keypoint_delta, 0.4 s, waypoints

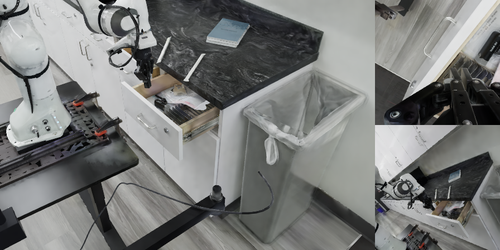R -154 733 1109, 10 99 -12, 32 9 94, 9. Camera 762, 0 65 76, 100 0 0

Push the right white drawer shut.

R447533436494505530464500523
